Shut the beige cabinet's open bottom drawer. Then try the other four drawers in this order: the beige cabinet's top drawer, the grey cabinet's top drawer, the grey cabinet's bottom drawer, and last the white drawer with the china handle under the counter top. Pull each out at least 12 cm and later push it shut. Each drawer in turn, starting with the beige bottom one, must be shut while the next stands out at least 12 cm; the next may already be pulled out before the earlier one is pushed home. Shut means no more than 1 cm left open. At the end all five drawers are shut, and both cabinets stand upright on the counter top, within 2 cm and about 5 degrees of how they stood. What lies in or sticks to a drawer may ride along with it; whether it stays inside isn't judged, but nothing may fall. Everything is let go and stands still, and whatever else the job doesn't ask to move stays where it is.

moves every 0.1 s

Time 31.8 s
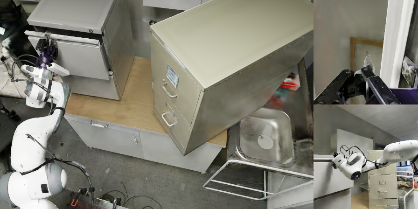C559 R375689458515462591510592537050e392707289

R488484433505501503500
R488484431505500503500
R489484438505500503500
R490484441506500502500
R490484444506500502500
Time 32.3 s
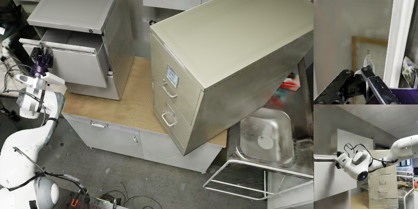C559 R372689445515462591510593537050e390702276

R492486451505501503500
R493488458504501503500
R495494468501501504500
R496499475498501504500
R497499480497501504500
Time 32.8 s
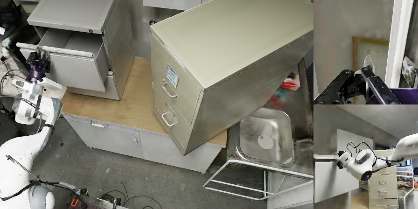C559 R371689438516464592508593535050e389701269

R497503483495501503500
R498506486494501502500
R500508488494501502500
R502510491493501502500
R504513494493502502500
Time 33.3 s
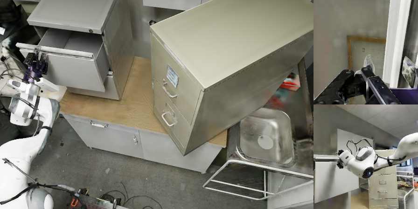C559 R369690436516470594506595530050e389701267

R506516496492502503500
R508516498493502502500
R509515498495502502500
R510513498496502502500
R510512497497503502500
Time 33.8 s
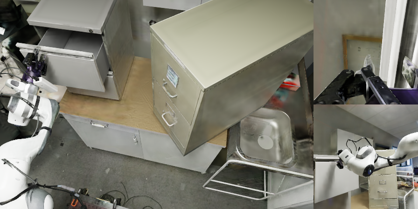C559 R368691436515473595506596526050e389701267

R510512497497503502500
R510511497497503502500
R509511497498502501500
R507509497
R505507496
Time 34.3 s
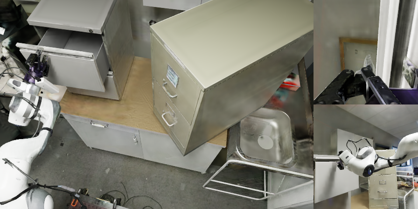C559 R370693437518476595505597524050e389701267

R502503496
R500500496
R499498497
R499498498
hold
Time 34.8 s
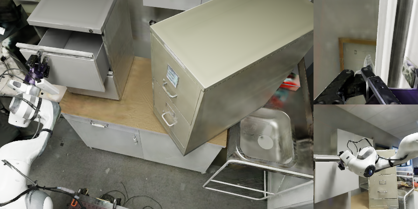C559 R371694435518476595505597523050e389701265

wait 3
R499503495
R498506488
R498514489
R499519491
R502516501
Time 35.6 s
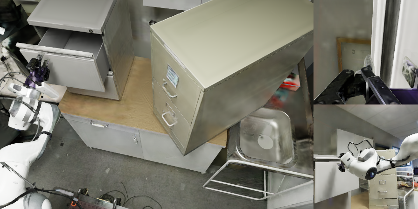C559 R370698433518478596504597522050e388700264

R503512510
R503504516
R502500520
R501498523
R500495526
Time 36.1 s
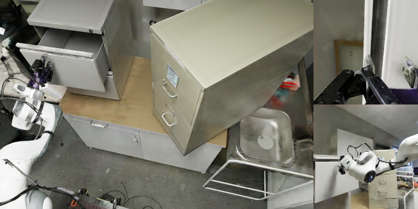C559 R372702436520478596504598522050e389701266

R501494534
R502494542
R504494553
R505494562
R505494562
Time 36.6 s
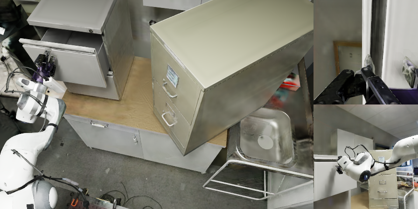C559 R374702445520477595503597522050e390702275

R506494565
R506494566501499497500
R504494554501498497500
R503494549501498496500
R502494545501498496500
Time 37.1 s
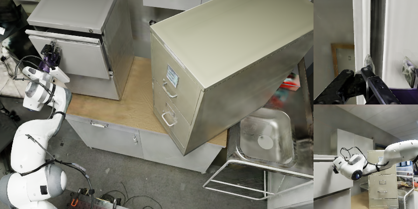C559 R377702460520477595501597523050e393707290

R501494541501499496500
R501494538501499496500
R500495533501499496500
R499495528501499496500
R498495525501499496500
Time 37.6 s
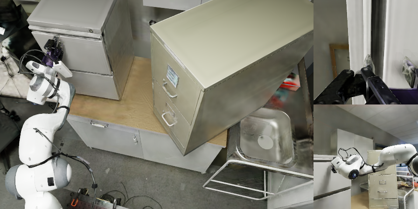C559 R379702468520478595501597523050e395711297

R497496522501499495500
R497496521501499495500
R497496520501499496500
R497496520501499496500
R497496520501499496500
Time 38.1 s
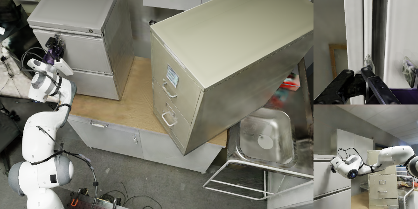C559 R379701471519477596501597523050e395713300

R495500511501500495500
R493503502502500495500
R490509488502500495500
R488515474503500495500
R487516468503499496500
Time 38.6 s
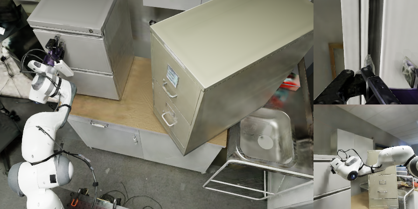C559 R378704469519477595503597523050e395712299

R487522462504499497500
R490527461505499497500
R492527466505500497500
R493534472505499497505
R494538478505499497505
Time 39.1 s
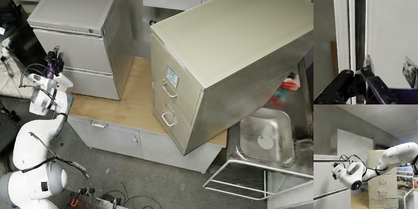C559 R376715459519473594504596526053e393708290

R494542482506499497500
R493544486506498497500
R492545488506498497500
R491545490506497497500
R491532493505497498500
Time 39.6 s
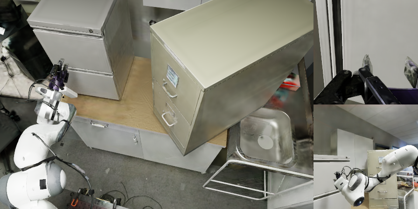C559 R377732455520469593506595530055e392707290

R490533496505497498508
R489534497506497498508
R489541497506497498506
R488533499505497498500
R488536499505497498507
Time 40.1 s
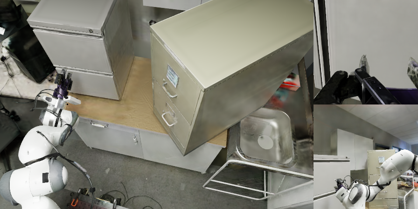C559 R377746452521465592507594534064e392709294

R488537499506496498507
R488542498506496498505
R488533500505496498500e492512520
R489533505505496498500e490515523
R488528509505496498500
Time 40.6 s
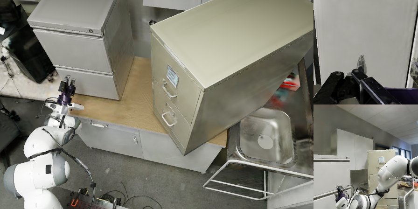C559 R377759451521462590507592537070e392713300

R489525511505496497500
R490519517504496498500
R492511521504496498500
R492504524503496498500
R491501524503496498500e487514517
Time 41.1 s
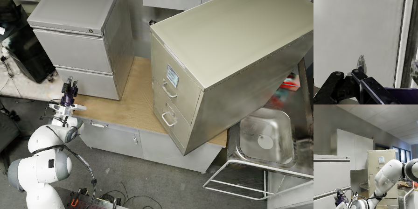C559 R379765454520460589508592539070e391716305

R490501522503496498500e485513515
R487503519502496498500
R486504519501496498500
R488504519500497499500
R490504520500497499500
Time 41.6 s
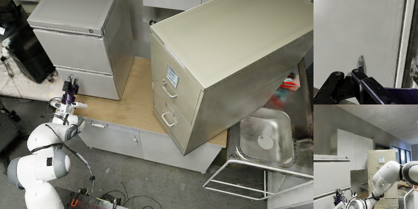C559 R379765458520458589508591541070e388719308

R490504518500497499500e486510510
R490504515500497499500e486509508
R488503512500497499500
R488503510
R489503509
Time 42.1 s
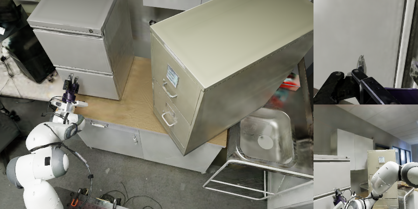C559 R378765460518458589509591541070e386720309

R491504509
R492503508
R495503506
R497502504
hold
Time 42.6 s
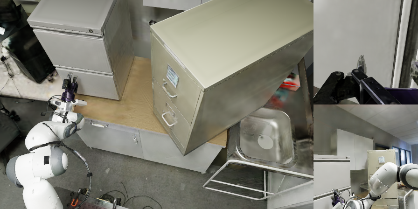C559 R376766462517458589508591541070e385721310

hold
hold
R501499498
R500499498
hold
hold
R500499498
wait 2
R501499501
R501499503
R502499510
R503498517
R505498524e491513512
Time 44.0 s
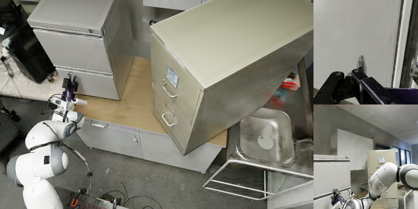C559 R376765464517458589508591541070e385722311

R505500528e489517515
R503502524
R500503522
R499504520
R500504517
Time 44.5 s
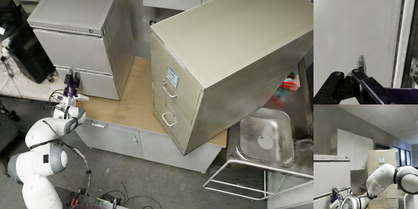C559 R378765470517458589508591541070e383725313

R501503516e486513509
R501502514e485512508
R498499509
R496497504
R497498501
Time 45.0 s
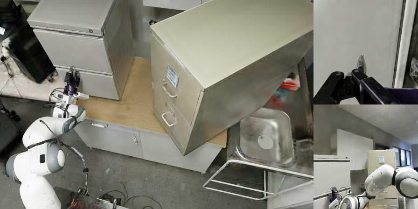C559 R378764472517458589508591541070e380726314

R499499500
Re490501498
Re491501498
hold
hold
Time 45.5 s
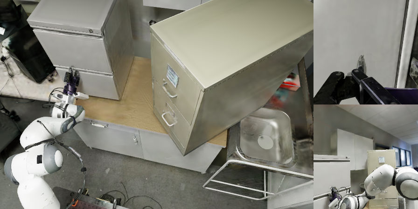C559 R377763472517458589508591541070e378726314

R501503500
R501503501
R501503501
R500502501
hold
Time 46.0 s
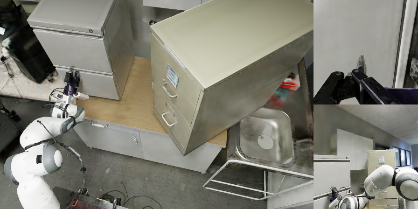C559 R378764472517458589508591541070e377726314

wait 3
R500498501
R500497501
R500495501500500500491
R500494502500500500491
R500493502500500500482e492500498
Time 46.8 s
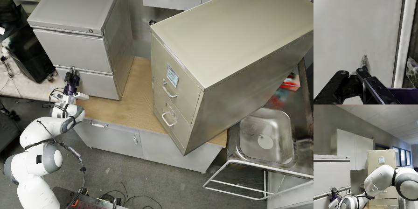C559 R378764472517459590508591540059e377727314

R500487502501500500489e491499497
R500486502502500500492
R500480502503500499500
R500480502
R500480502
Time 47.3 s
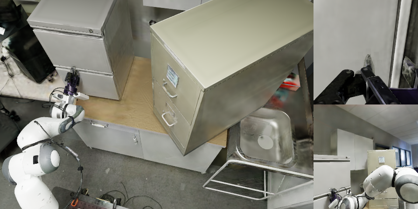C559 R378765472517460590508592539050e374727313

R500480499e493497495
R499480497503500500500e492496493
R498480490503500500500
R497480484504500500500
R495481474504500500500
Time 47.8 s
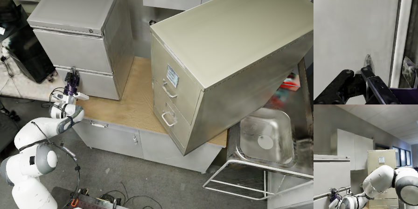C559 R378765472517461591508592538050e372727312

R493481464504500500500
R491481451504500500500
R489481440504500500500e502464458
R490481446503500500500e501467461
R489481442503500500500
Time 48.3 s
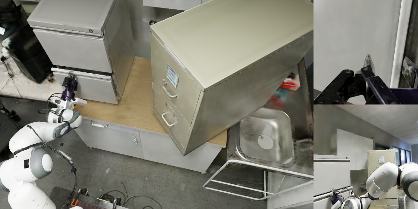C559 R376765462517461590508592539050e371721306

R489481439503500500500
R490481444504500500500
R489481440504500500500
R488481437503500500500
R489481443503500499500
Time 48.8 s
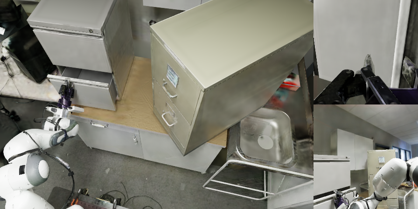C559 R373765448517461590506592539050e372715298

R489481445503501498500
R490482447503501498500
R491482457503501498500
R492484463503501498500
R493486469502501498500
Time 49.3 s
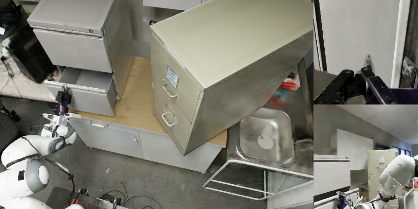C559 R372765439517461591506592538050e375710291

R495492476499501499500
R496497481495501499500
R496498483495501499500
R496501485493501499500
R497504486493501499500
